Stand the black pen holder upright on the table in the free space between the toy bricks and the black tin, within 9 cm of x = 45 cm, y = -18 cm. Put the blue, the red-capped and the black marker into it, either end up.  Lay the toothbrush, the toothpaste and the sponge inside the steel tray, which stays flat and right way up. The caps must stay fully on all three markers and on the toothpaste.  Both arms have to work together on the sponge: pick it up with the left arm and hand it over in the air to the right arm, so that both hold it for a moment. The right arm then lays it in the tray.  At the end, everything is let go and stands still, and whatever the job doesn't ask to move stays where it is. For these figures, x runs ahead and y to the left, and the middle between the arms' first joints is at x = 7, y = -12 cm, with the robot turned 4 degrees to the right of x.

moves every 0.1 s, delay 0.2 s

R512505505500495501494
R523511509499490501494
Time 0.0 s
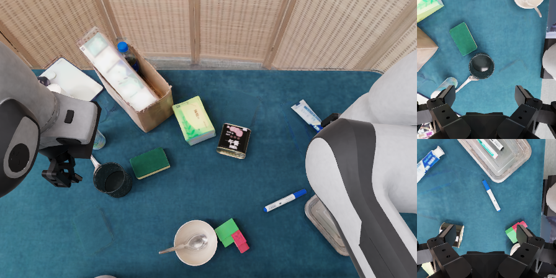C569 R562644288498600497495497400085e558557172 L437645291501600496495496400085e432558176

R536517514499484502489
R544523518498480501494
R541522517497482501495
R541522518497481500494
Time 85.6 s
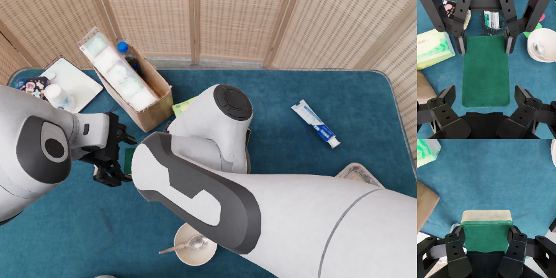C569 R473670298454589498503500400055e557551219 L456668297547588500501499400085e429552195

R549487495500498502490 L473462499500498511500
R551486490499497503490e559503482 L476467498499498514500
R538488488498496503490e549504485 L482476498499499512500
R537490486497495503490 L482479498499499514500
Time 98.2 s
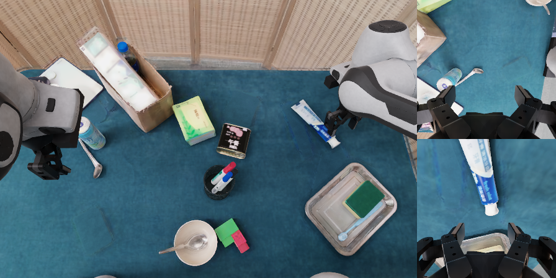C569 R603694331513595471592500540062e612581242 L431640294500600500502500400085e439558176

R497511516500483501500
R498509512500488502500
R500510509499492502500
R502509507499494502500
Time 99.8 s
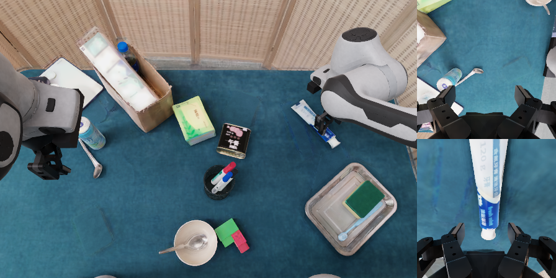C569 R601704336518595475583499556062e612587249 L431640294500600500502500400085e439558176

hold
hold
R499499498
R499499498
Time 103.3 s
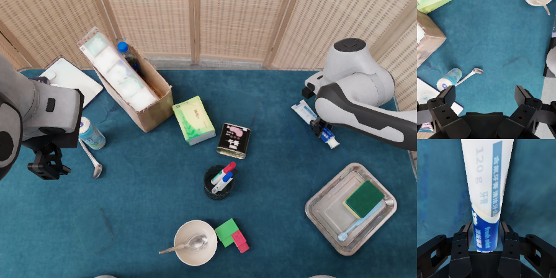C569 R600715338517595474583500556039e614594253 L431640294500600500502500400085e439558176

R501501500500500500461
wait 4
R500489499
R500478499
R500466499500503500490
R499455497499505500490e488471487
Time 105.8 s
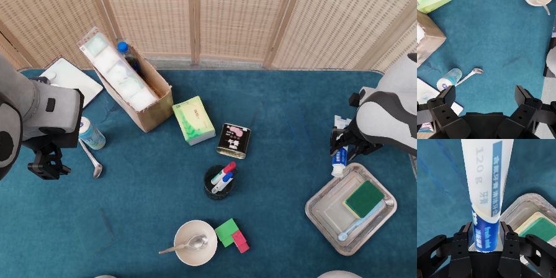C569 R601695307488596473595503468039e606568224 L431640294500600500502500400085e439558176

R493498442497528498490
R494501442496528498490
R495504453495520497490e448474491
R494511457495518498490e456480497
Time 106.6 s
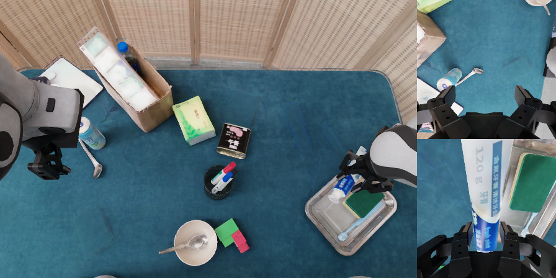C569 R600694287478596481572503431039e592557211 L431640294500600500502500400085e439558176

R493517481496506500490
R493518484496504499490
R494517485496504499490
R494516486496503499490
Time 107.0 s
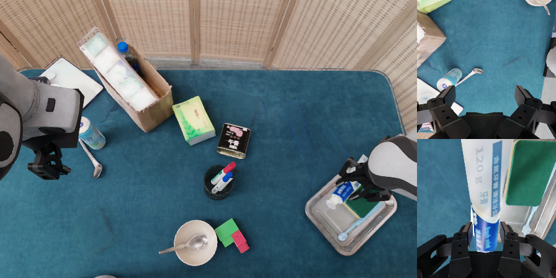C569 R600697284476596483568504427039e591557210 L431640294500600500502500400085e439558176

R495515486495503499490
R495515486495503499490
R496512487496503498490
R496508488496502498490
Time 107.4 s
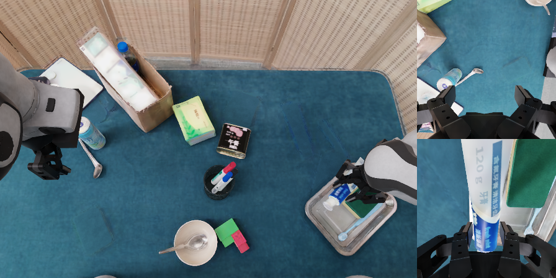C569 R599701284475595482568504426039e593558213 L431640294500600500502500400085e439558176

R497505488497502498490
R497504488497502498490
R498504488497502498490
R497504487496502498490
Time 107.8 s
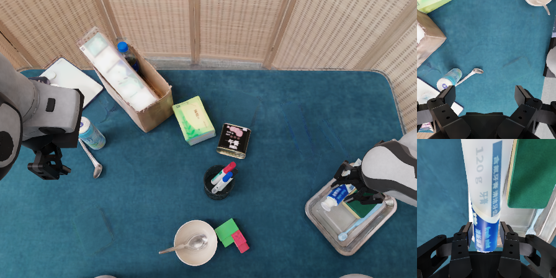C569 R599702284475595482567504426039e593558214 L431640294500600500502500400085e439558176

R498503488497502498490
R499502491497501498490
R499501495
hold
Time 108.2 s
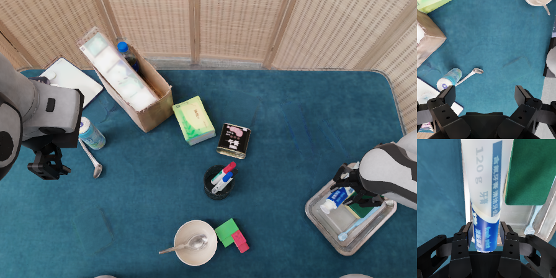C569 R598703281476595480566501425039e591557215 L431640294500600500502500400085e439558176

hold
R499499502
hold
hold
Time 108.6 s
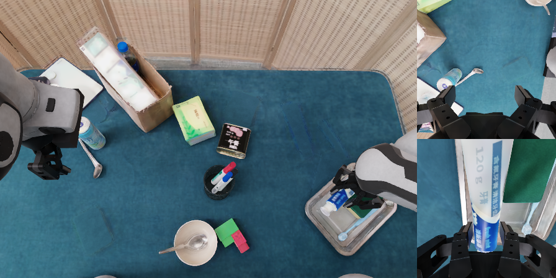C569 R598703280478595479566498425039e589556216 L431640294500600500502500400085e439558176

hold
R500511502506500497490
R501523504511500491490
R500528501509500492490
R498528495503499494490
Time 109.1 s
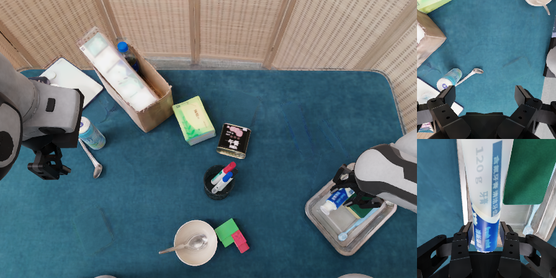C569 R599704282480597485565502424039e589556217 L431640294500600500502500400085e439558176

R498521496500499497490
R498516500
R497511503
R496509503
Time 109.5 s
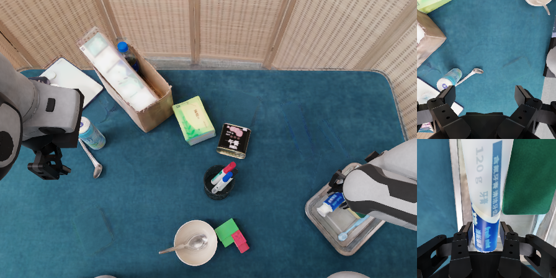C569 R600711280486598487565499424039e590557220 L431640294500600500502500400085e439558176

R495507504
R495506504
R496505504501499501514
R496505504501499501510
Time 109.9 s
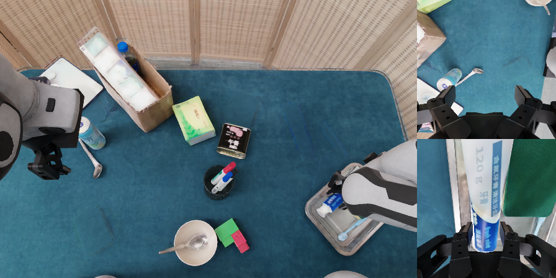C569 R600712280486598487565499424039e592558220 L431640294500600500502500400085e439558176

R496504504501499501510
R497503503500499501507
R499502502
hold
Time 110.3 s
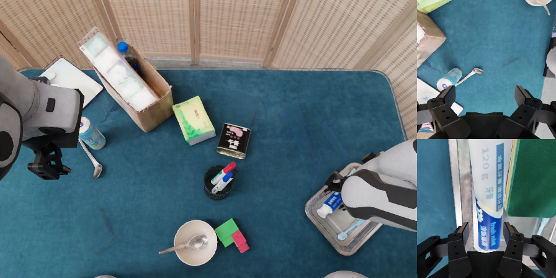C569 R599713281486598488566500424049e594559220 L431640294500600500502500400085e439558176

hold
hold
hold
hold
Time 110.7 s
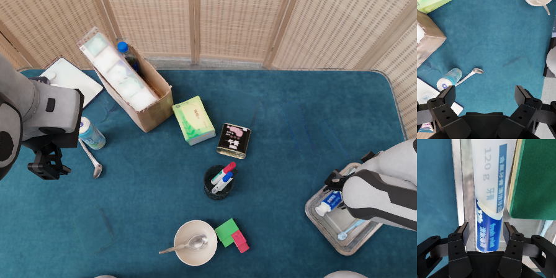C569 R599713282485598488566501425049e595560220 L431640294500600500502500400085e439558176

hold
R500487498
R500475498
R503455499
R509441496
R516433492498499497514e470485439
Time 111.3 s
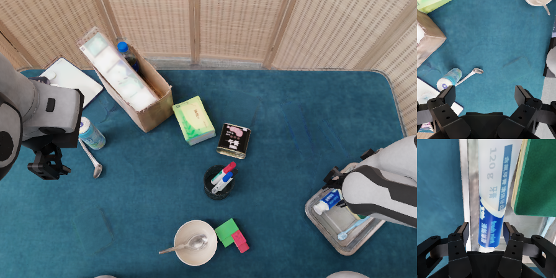C569 R596708284482598489565503424049e593558217 L431640294500600500502500400085e439558176

R518428491497499498514e488496427
R521421497499500499528e503505423
R524416507502501500516e514512424
R523418512504502502521
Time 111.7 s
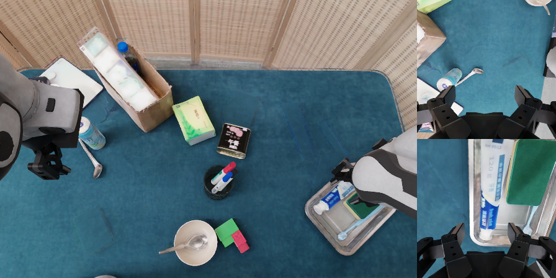C569 R600692284487598484567496426064e587555205 L431640294500600500502500400085e439558176

R518427512504501504510
R508455505502500503507
R500479500e506506487
R495497496e502502497
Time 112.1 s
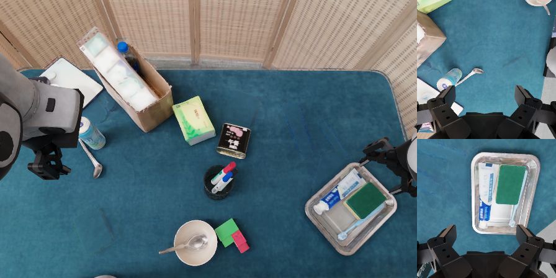C569 R609668289485598489565502424085e590558190 L431640294500600500502500400085e439558176

R492505494497499499500
R491506495497499500500
R491506495
R493505496
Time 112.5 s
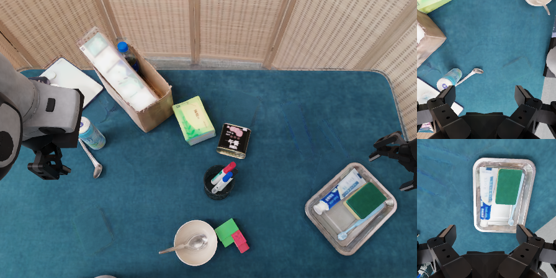C569 R610666289485598489565501424085e592559187 L431640294500600500502500400085e439558176

R495504497
R498502498
hold
hold
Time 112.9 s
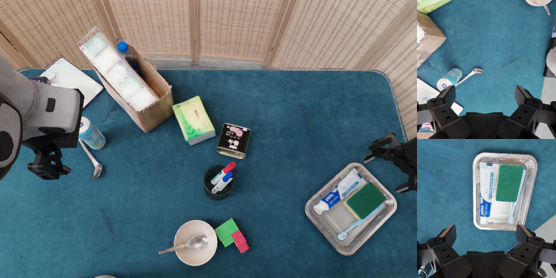C569 R608667288485598488566501425085e592559187 L431640294500600500502500400085e439558176

hold
hold
hold
hold
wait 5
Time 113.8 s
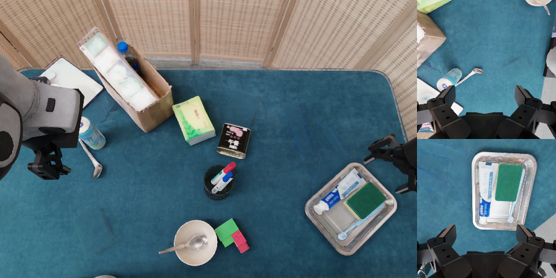C569 R608667288485598487566500424085e591559188 L431640294500600500502500400085e439558176

hold
hold
hold
hold
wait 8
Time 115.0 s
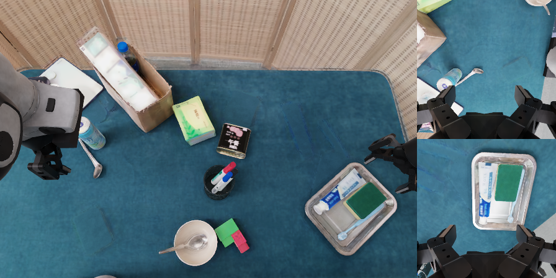C569 R608667288485598487565500424085e591559188 L431640294500600500502500400085e439558176

done
